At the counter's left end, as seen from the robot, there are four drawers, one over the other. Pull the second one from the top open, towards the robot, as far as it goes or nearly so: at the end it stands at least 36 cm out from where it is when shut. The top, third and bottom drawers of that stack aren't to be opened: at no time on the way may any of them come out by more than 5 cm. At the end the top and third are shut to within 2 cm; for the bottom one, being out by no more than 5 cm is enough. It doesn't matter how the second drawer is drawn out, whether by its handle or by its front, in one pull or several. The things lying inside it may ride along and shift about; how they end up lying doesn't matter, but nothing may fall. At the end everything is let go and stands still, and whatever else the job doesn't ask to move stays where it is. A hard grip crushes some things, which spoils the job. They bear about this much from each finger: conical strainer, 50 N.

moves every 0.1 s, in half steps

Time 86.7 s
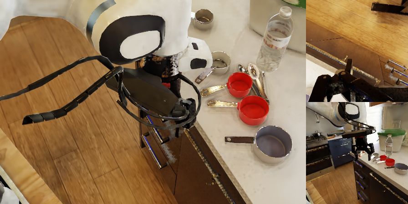C558 R504689351499597474421515559088e400585323

R495510512500498498460
R488520525502494498460
R480538546502490494460
R473552562501486492460
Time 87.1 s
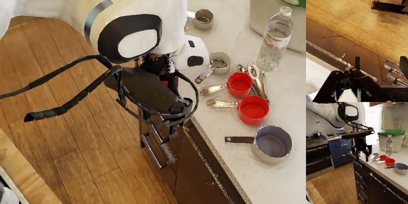C558 R503691355501597474419516556060e400585323

R468560571503484492467
R466564573501484490476
R467562569501484490486
R469562567501484488500
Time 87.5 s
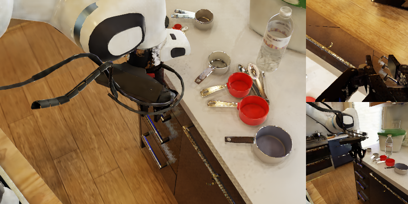C558 R498700366506597476415518549032e401585325

R471562567503484488500
R471562567503482488500
R471562567503482488500
R473562566503482488500
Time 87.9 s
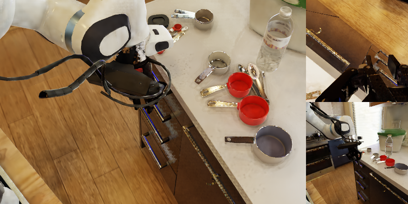C558 R494709377514597479411521541032e403585328

R473562568503482488500
R473562568503482488500
R475564568503480488500
R475564568503480488500
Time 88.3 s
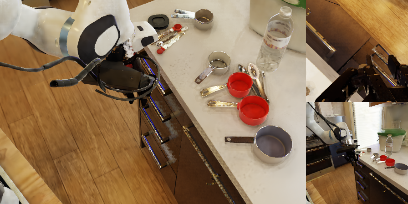C558 R490718387521596482409526531032e407586333

R476566570503480488500
R476566570505480488500
R476568572505478490500
R478568570505478490500
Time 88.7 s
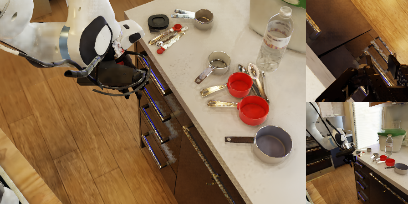C558 R486727398529595486407531520032e412588340

R480568570505476490500
R482568574505476488500
R486570577505476488500
R488570579505474488500
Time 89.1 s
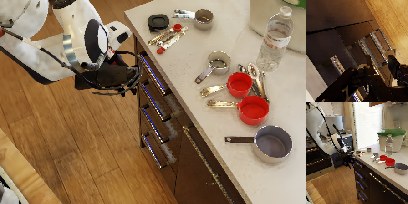C558 R483737407536593492407537508032e419591347

R492574581507472487500
R496574581507472485500
R500578578507470485500
R502580576507468485500
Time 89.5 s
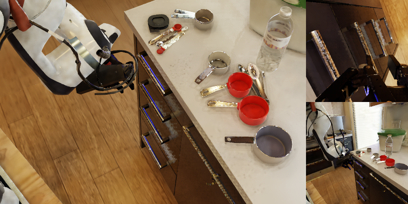C558 R481747418544590501411544494032e425597357

R508580576509464483500
R512578571509464483500
R510560555507474489500
R514554547505476490500
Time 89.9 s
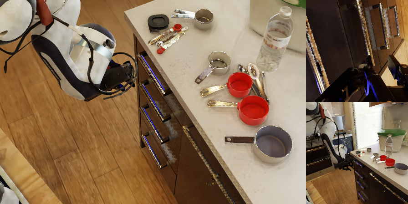C558 R481757426550586511417551480032e430605367

R515546541505476490500
R517540537505476490500
R514532529505482490500
R514526525505484492500
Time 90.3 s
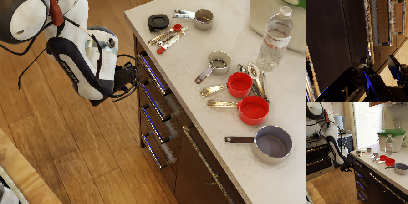C558 R483762430552583519422555471032e433610371

R512522521505486492500
R514518519505486492500
R515518515505488492500
R515518513506490494500
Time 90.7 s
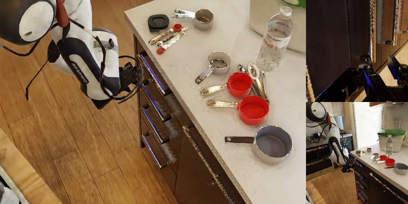C558 R484765432554581524427559466032e435612373

R513518513506490494500
R511514511504492496500
R509510509504494496500
R507506507
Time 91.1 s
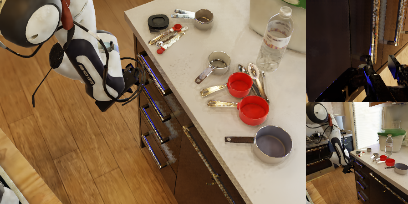C558 R485767433554580527430561463032e437614374

R504502506
R502500504
R502500504
hold
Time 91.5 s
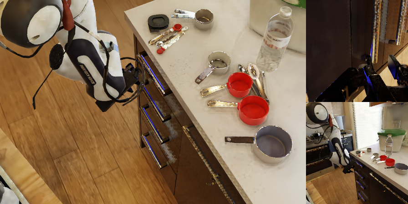C558 R485767434555579528430561463032e437614374

hold
hold
hold
hold
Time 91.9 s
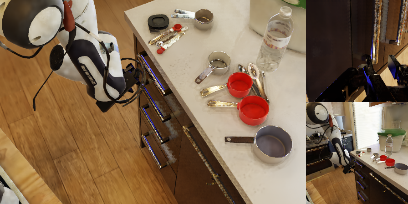C558 R486767434555579528430562464032e438615374

hold
R511518507
R521532514
R526544518
R521540516
R519538515
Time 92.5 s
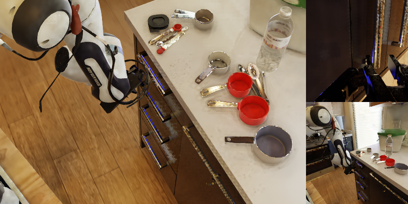C558 R489772435555578528430562464032e440619376

R517532515
R517526515
R515524513
R513522511
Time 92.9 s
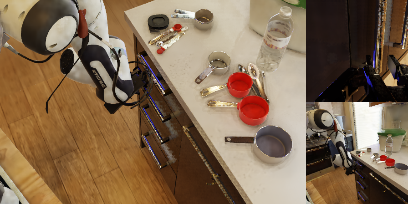C558 R491775437555578528430562464032e442623377

R511520509
R511520507
R511518507
R508512505
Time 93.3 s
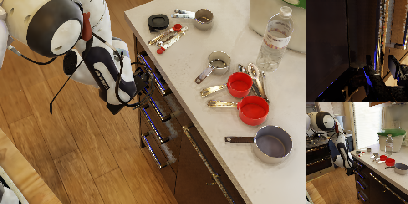C558 R492778438555578528430562464032e444625378

R504508504
R502504502
hold
hold
hold
